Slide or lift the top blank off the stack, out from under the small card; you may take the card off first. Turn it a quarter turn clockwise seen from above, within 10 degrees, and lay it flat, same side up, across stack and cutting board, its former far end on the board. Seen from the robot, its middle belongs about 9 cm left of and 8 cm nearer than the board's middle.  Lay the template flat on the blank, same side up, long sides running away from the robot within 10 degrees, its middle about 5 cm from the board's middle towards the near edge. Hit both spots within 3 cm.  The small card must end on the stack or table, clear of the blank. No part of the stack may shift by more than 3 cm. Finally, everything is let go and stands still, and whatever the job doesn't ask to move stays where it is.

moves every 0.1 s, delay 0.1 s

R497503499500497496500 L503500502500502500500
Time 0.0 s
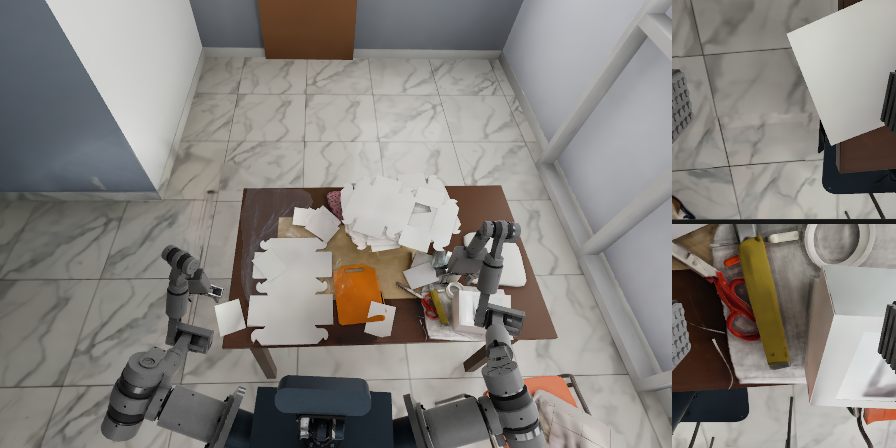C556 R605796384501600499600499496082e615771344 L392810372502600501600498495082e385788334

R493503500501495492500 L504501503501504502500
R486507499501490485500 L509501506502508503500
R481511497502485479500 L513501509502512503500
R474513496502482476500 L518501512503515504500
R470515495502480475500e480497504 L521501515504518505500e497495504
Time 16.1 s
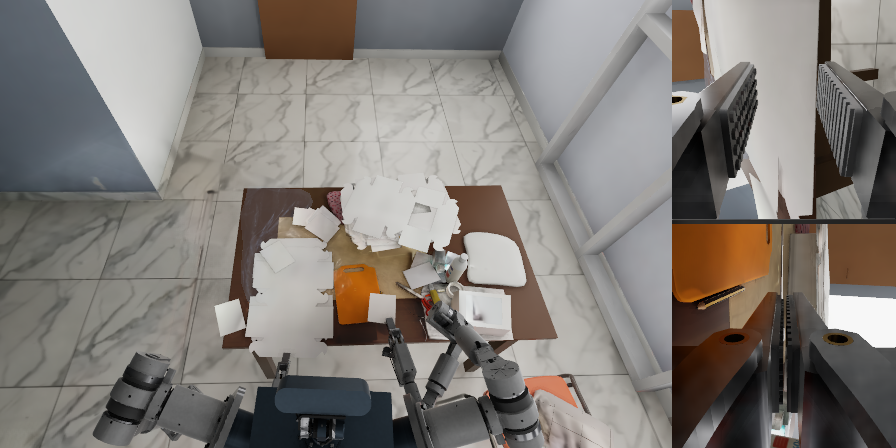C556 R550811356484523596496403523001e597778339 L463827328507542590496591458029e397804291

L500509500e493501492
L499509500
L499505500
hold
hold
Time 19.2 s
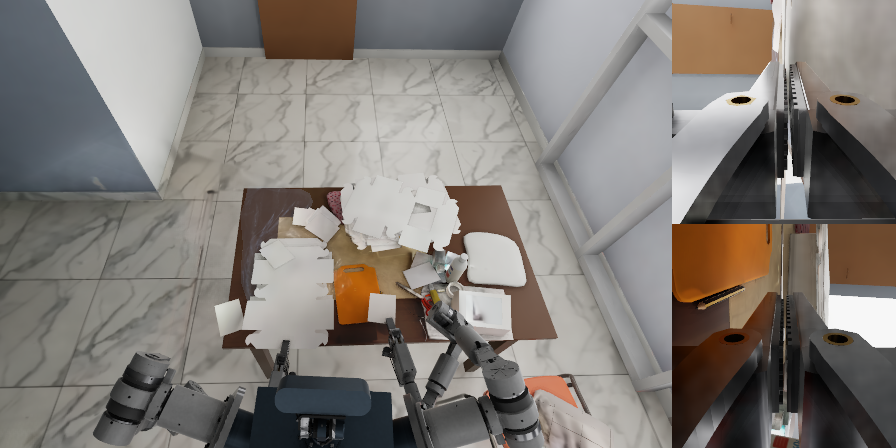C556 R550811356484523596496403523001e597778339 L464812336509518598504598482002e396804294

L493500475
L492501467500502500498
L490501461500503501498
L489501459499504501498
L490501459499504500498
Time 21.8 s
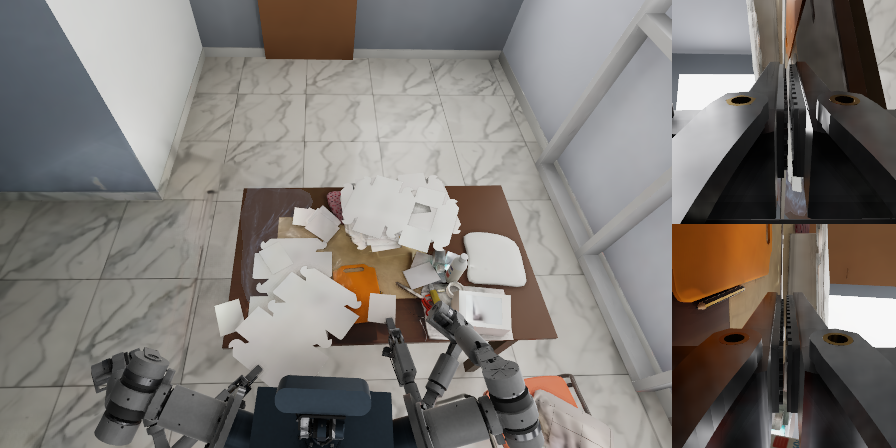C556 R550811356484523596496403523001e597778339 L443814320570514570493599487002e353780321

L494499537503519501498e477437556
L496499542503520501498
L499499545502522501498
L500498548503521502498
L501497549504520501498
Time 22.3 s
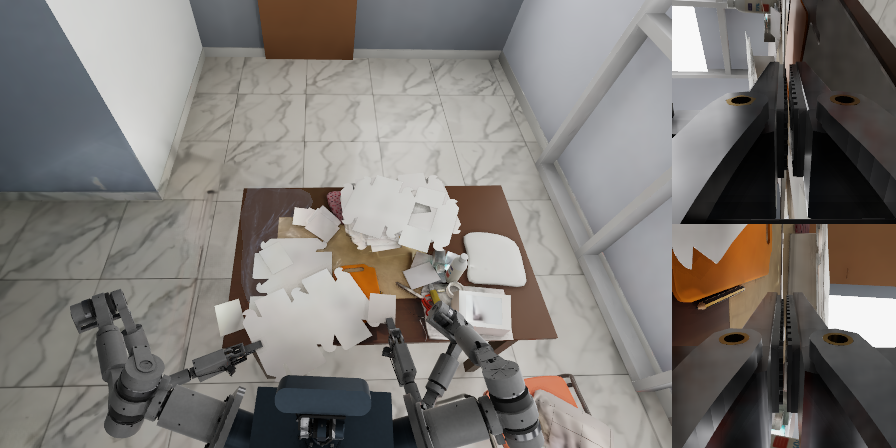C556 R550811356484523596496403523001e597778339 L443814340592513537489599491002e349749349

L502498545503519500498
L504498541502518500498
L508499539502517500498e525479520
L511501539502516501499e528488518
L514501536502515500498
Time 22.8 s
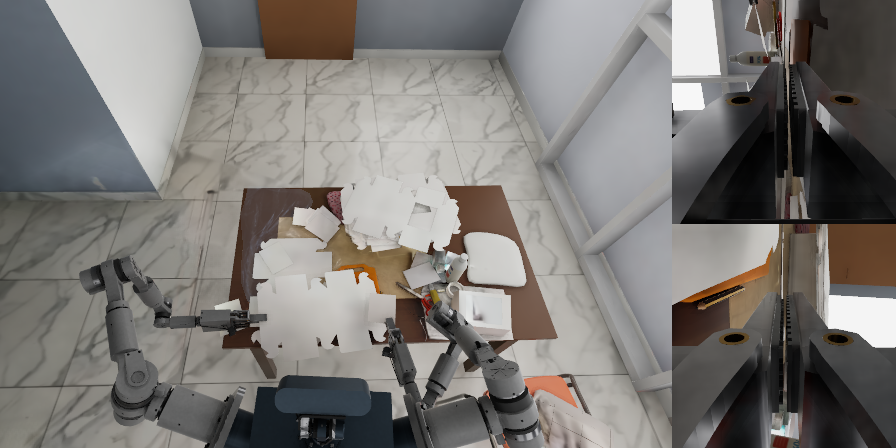C556 R550811356484523596496403523001e597778339 L446815362599514505486599497002e361732363

L515501533501515500498
L512503525501511500498
L509503517501507500498
L504505507500504500498
L502507501
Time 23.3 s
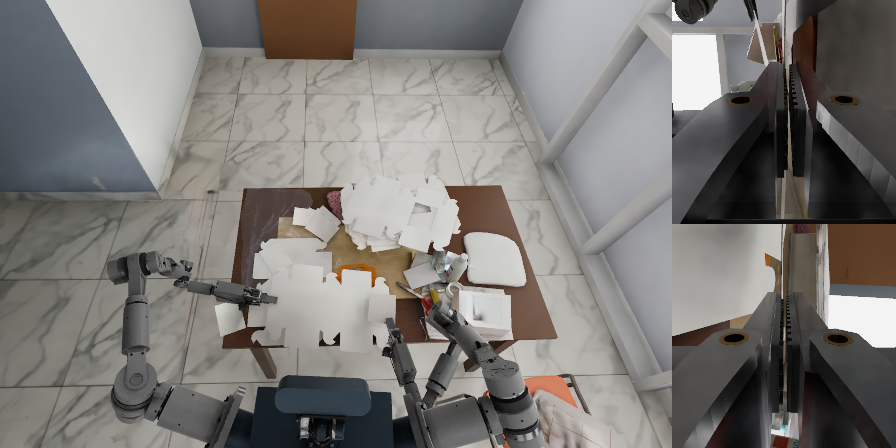C556 R550811356484523596496403523001e597778339 L452815375598513488487599501002e373734367

L500506499
L500505498
L501503500501500504514
L502501500501500507511
L503501501501500509517
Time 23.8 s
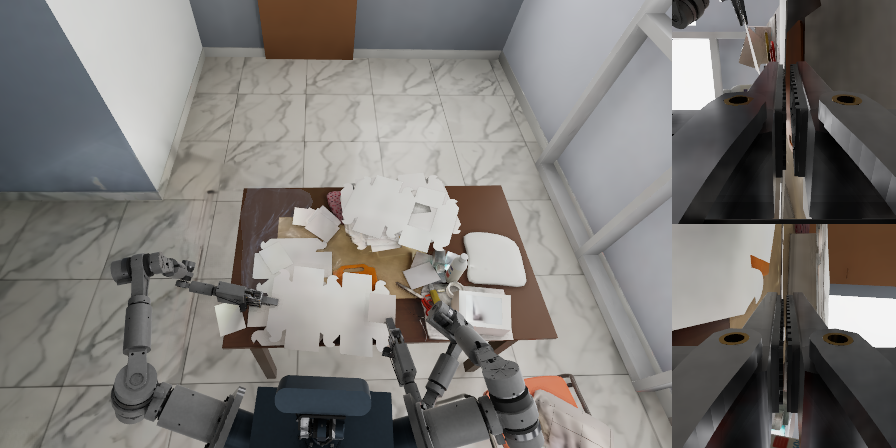C556 R550811356484523596496403523001e597778339 L453818374598518487482598501010e375732368

L501503501502500512510
L501505501502501514511
L502508501502501515507
L503508501502500514510
L503507500502500514508
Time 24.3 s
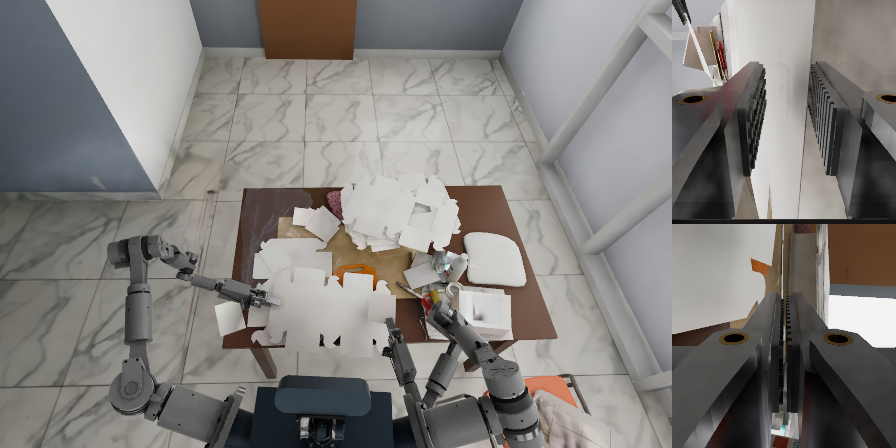C556 R550811356484523596496403523001e597778339 L453823374589544488457590504023e381716371

L502507500502501513508
L503506501502501510505
L502507501501500507505
L501507500501500506500
L500504499501500503500
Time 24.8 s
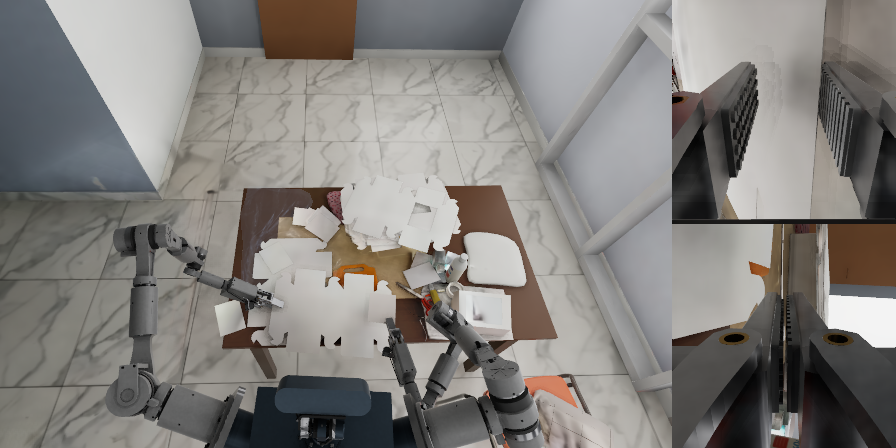C556 R550811356484523596496403523001e597778339 L454827374580559490442581507029e388706372

hold
hold
hold
R496500501499499500499 L496500501
R493501501 L491500501
R486502503498500499499 L485500502
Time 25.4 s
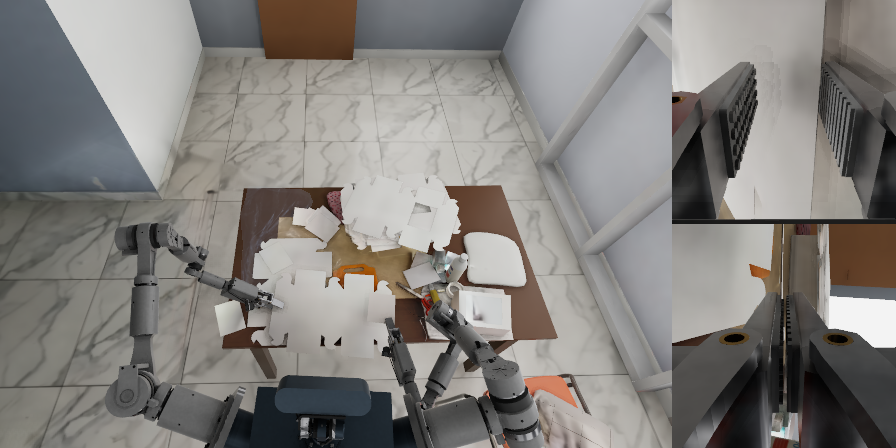C556 R549812357483524596496403523001e596778339 L452828374579560490440580508030e388705372

R480504505497501499499 L480500502
R476504506497501500499 L478497502500500500506
R474504506496500500499 L478494503500500500506
R475504507496500500499e484495504 L476486504500500500516
R476505508496501499499e484495503 L473479504500500501514
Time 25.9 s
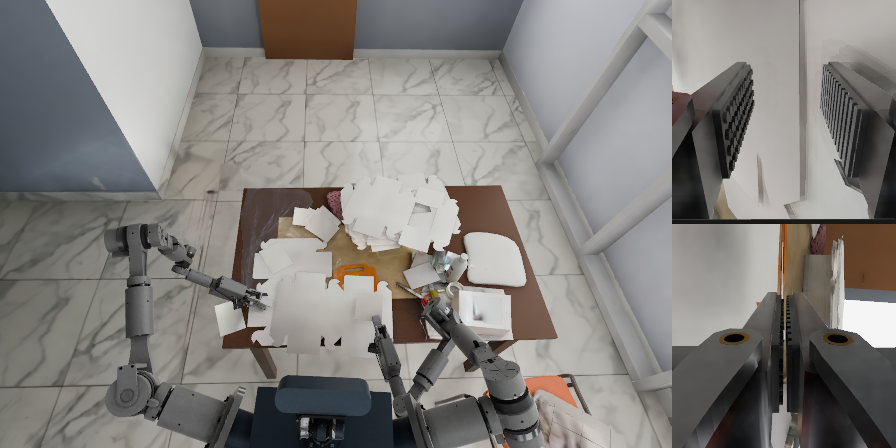C556 R536815360484531594495405531001e591777340 L440825375579560489440580508036e382703371

R480505507497501499499 L474475504500500500522
R486506506498501500499 L477473504500500500515
R492507506498500500499 L483480503501499500516
R497507505 L488486503501499500509
R500508505499499499499 L494493501500500500506
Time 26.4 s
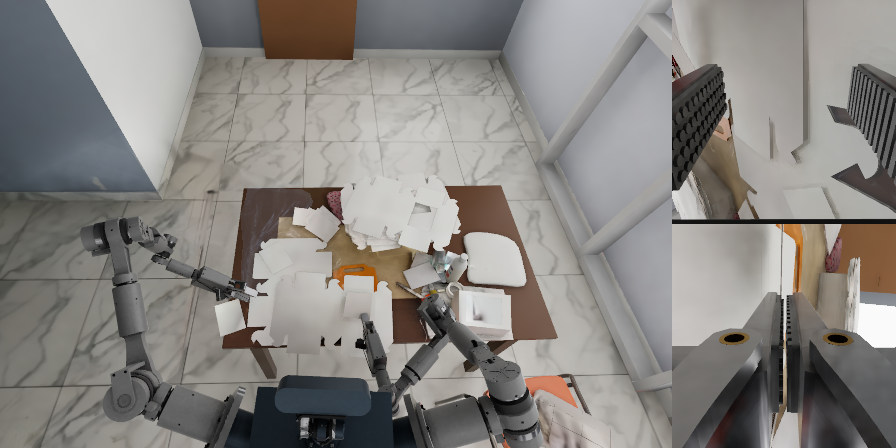C556 R529818363485535592494406535001e588775341 L429814377579561490440579508061e376694368

R500508505 L499498501
R501506504498499500514
R501504502496499500506
R501504502494500498510
R500503502493500498505e499488510
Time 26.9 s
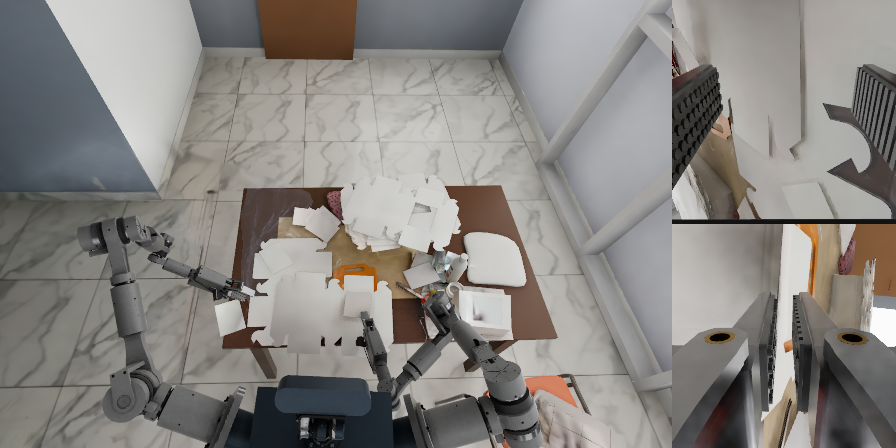C556 R530822365484542590493409541007e591773343 L428813377579561490440579508062e376693368

R500504502493500498511e499488510
R499506502493500499509
R500508501493500499511
R501508501494500498507
R500507501496501499506e498491506
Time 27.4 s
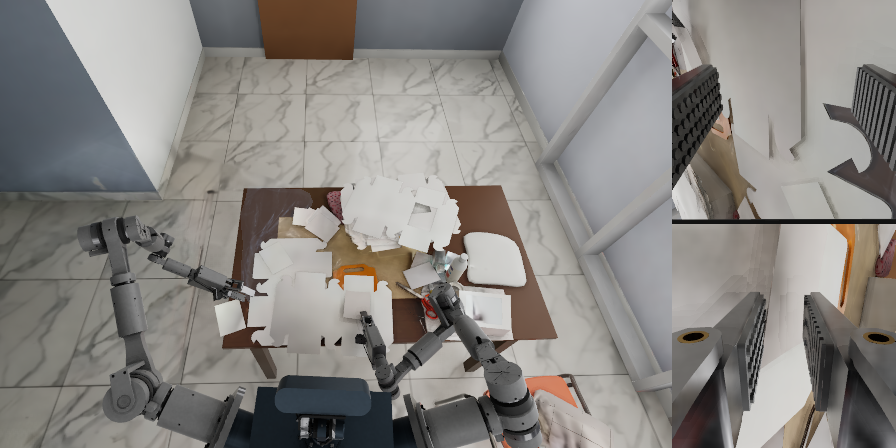C556 R530826365485553584491415552019e592770346 L428813377579561490440579508062e376693368

R500506502497501500500e496491507
R499503501
hold
hold
hold
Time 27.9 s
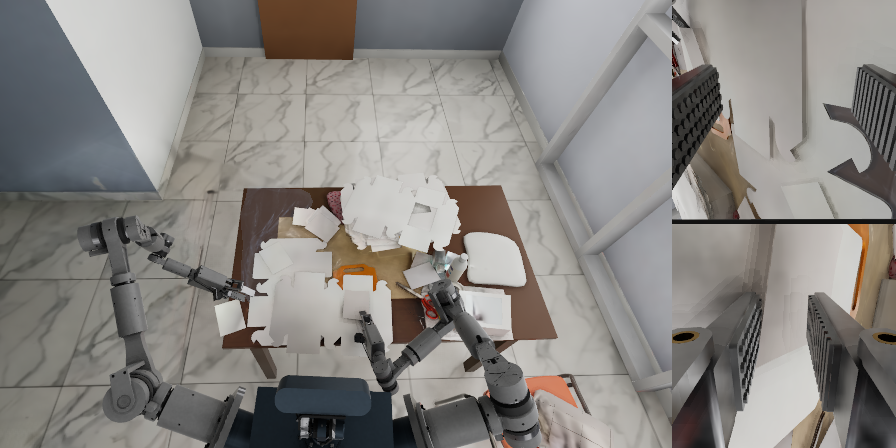C556 R529827366485556582491417555022e592767348 L428813377579561490440579508062e376693368

R501500496
R502500492
R502500486
R503500482e488503497
R503498483501499500506e486503497
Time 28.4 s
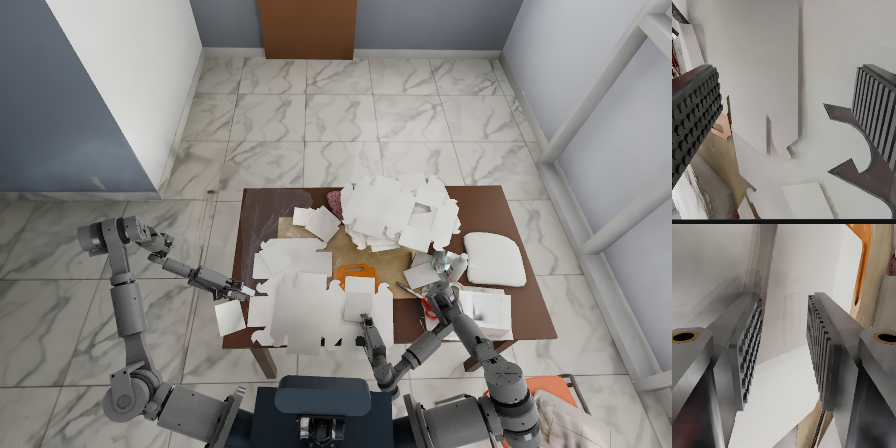C556 R531827361486556582491417555022e589770346 L428813377579561490440579508062e376693368

R503495484503499500506
R505490483507500501519
R506486482510500502517
R505485482511500503527
R505484483511500503518
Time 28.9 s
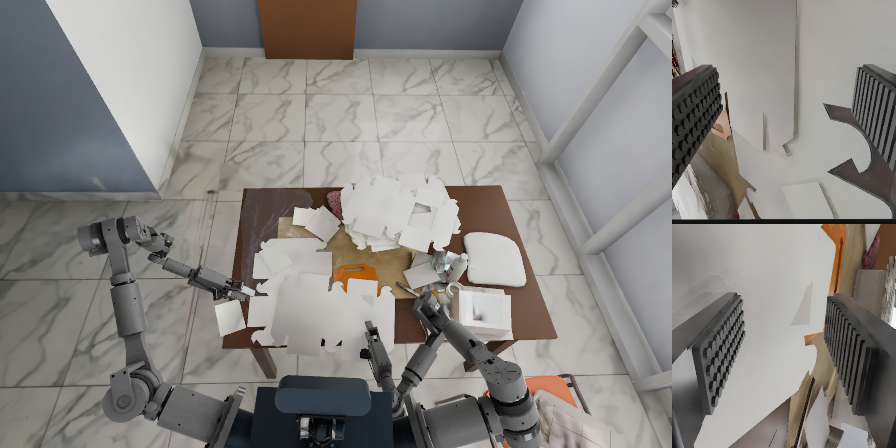C556 R534820352485542589493409542045e581774341 L428813377579561490440579508062e376693368

R504488487508499502519
R502492492506499501510
R500496496503500501507
R499500498e502504497
Re504503498
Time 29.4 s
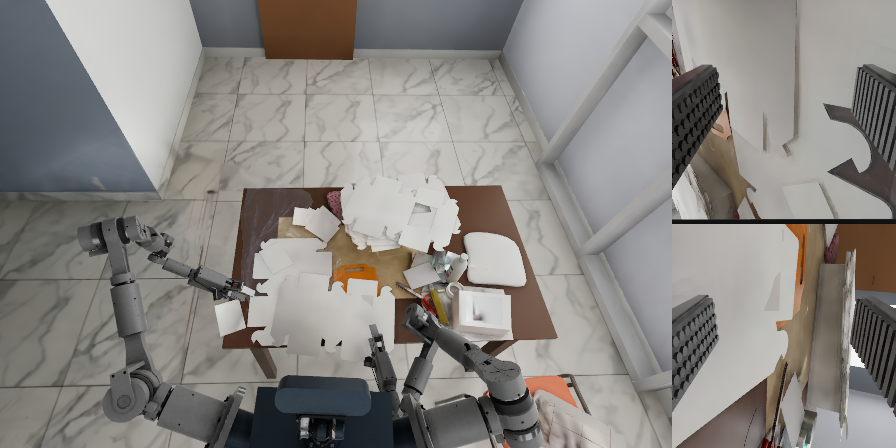C556 R535816348484533593495406533062e576778337 L428813377579561490440579508062e376693368

hold
hold
hold
R500501494501502500492
R499503487501503500492
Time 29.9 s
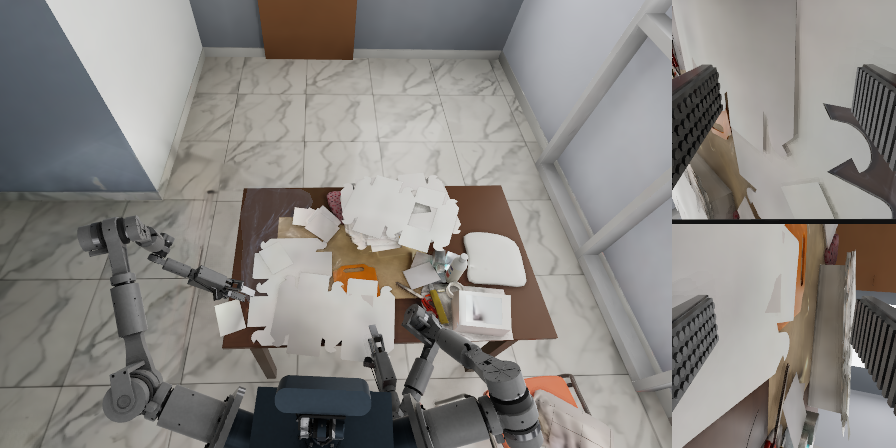C556 R535816347486532593496405532062e576780333 L428813377579561490440579508062e376693368

R497506477500505500474
R498507470500507500481e492526463
R497509467500506500473e500529458
R498511467500505500487
R498510469500502500482
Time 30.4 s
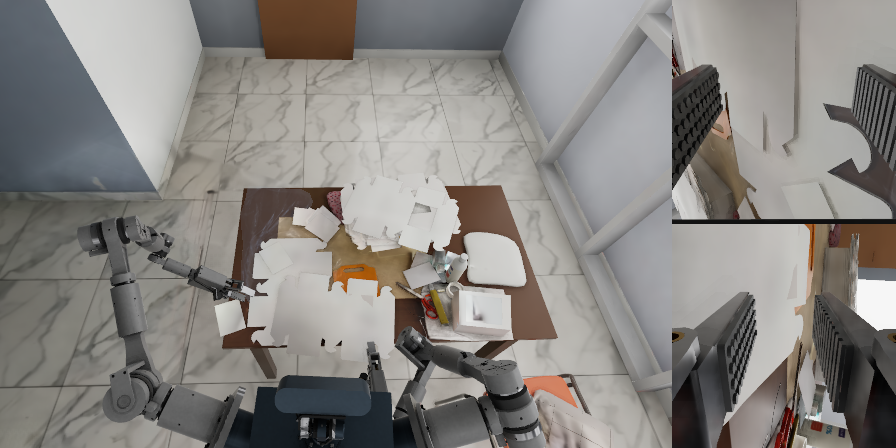C556 R533820333495531595499405531015e573791318 L428813377579561490440579508062e376693368

R500511471499501500493e522524457
R500511475499501500487e520519462
R501511478499501499493
R500512487
R500514496e519507483
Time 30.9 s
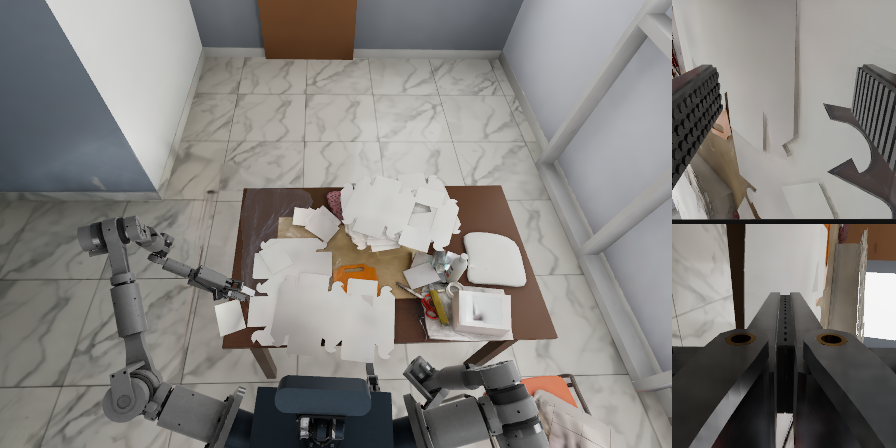C556 R532826321496532595499405532000e580800300 L428813377579561490440579508062e376693368

R501515499e523508482
R503517499
R502511500
R501504501e514503490
R500501506e516503491
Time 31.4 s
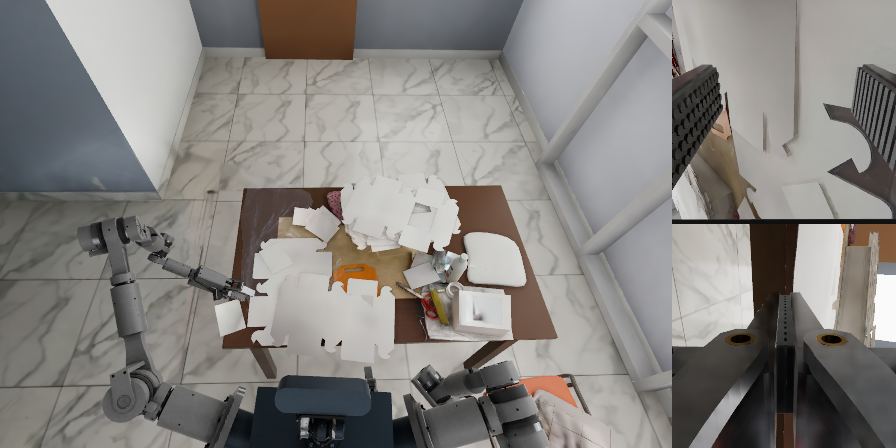C556 R531831321495531595499405531000e585802294 L428813377579561490440579508062e376693368

R502502509
R500501511
R498500511
R499500511e513501497
R499499512e515502495
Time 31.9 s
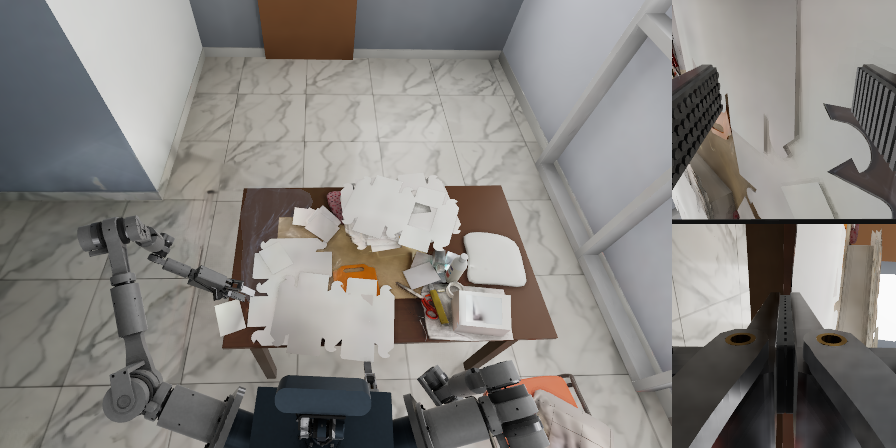C556 R531831327495531595499405531000e590802294 L428813377579561490440579508062e376693368

R501501511
R500500510
R500500507
R500500504e509501494
R501500497e510503487
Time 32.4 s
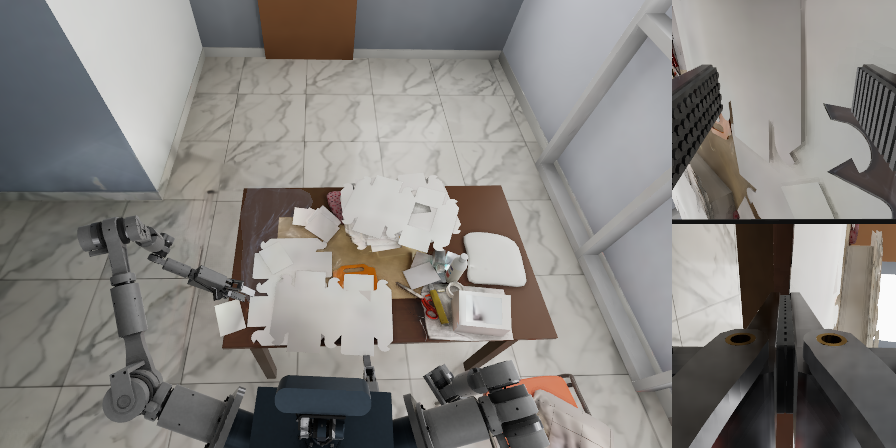C556 R531832331496531595499405531000e593803293 L428813377579561490440579508062e376693368

R503501491
R502500489
R502499489
R501493489e506502484
R501488490e508502483
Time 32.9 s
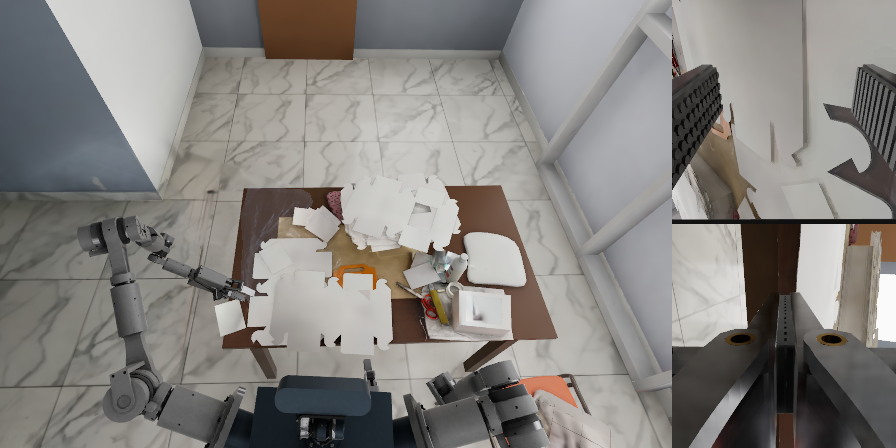C556 R531830326496531595498405531000e595804288 L428813377579561490440579508062e376693368

R503490491
R501491494
R500495497
Re504500495
Re504500496
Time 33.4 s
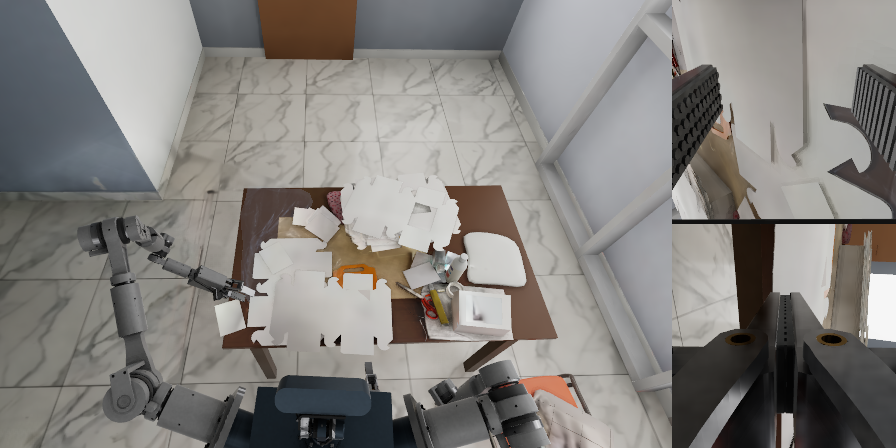C556 R532826323496532595499405532000e596804283 L428813377579561490440579508062e376693368

hold
hold
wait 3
R501497499500499500514
R503495499500499500510
R506492498500500500532
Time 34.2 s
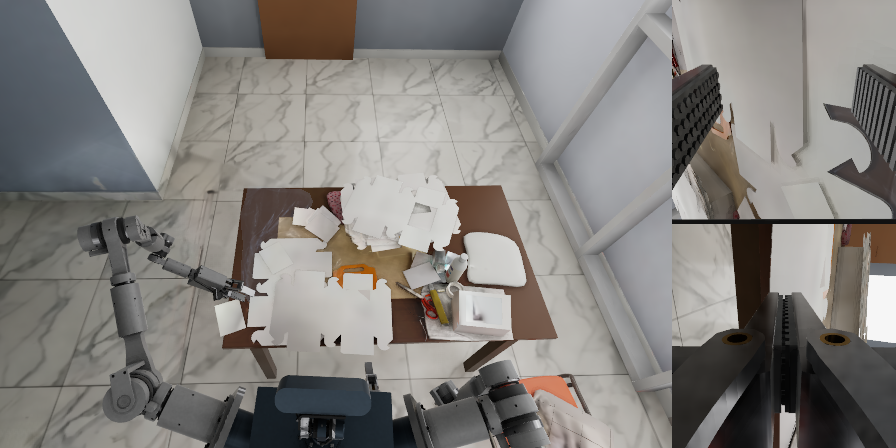C556 R532825323495532595498405532008e597804282 L428813377579561490440579508062e376693368

R507489496500500500524e509500490
R507489496500500501538e510500488
R509490495500501500526
R506491497500500500526
R503494498500500500514
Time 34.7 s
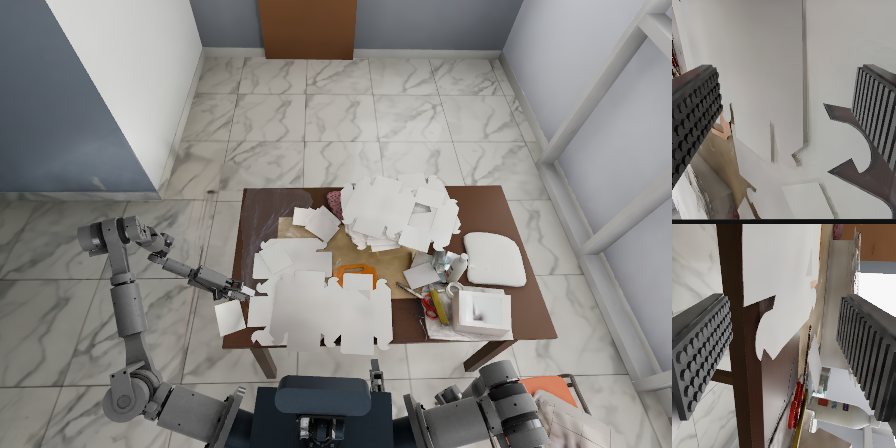C556 R536820321495531595499405531056e600804279 L428813377579561490440579508062e376693368

R502497499500500500508e504500493
Re504500494
hold
hold
hold
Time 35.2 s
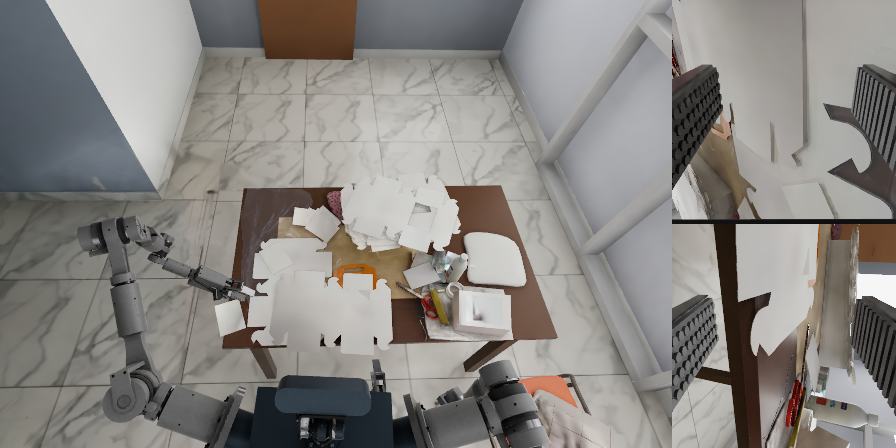C556 R536819321495531595499405531062e602804278 L428813377579561490440579508062e376693368

hold
hold
hold
hold
hold
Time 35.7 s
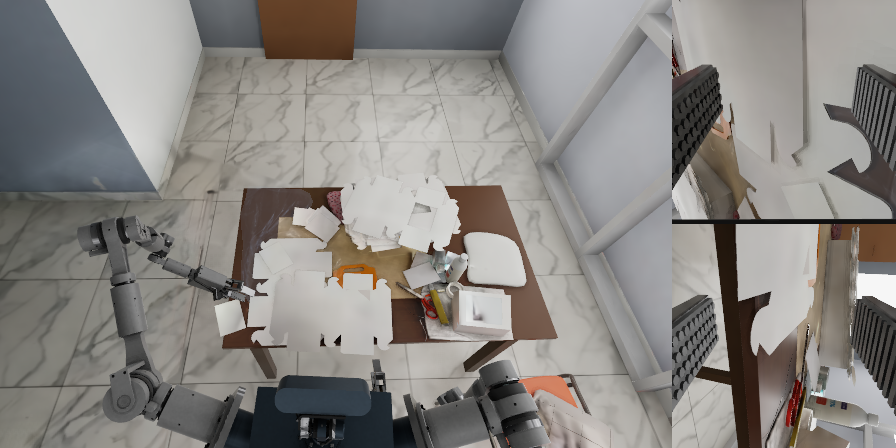C556 R536819321495531595499405531062e602804278 L428813377579561490440579508062e376693368

hold
hold
hold
hold
hold
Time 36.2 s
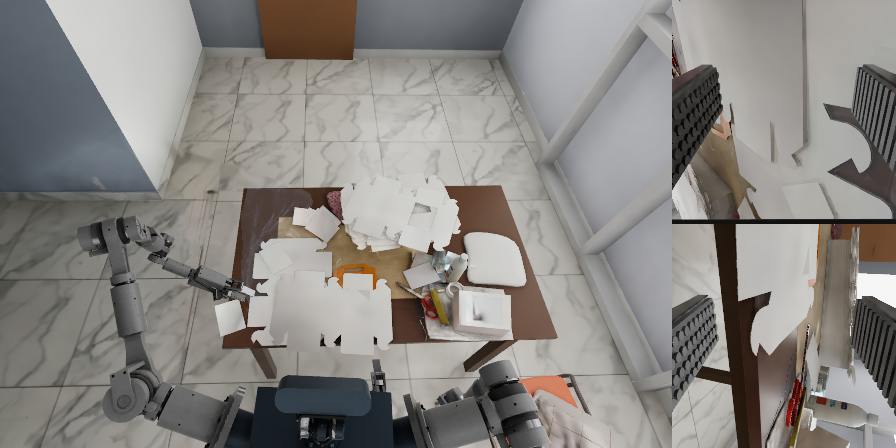C556 R536819321495531595499405531062e602804278 L428813377579561490440579508062e376693368

done
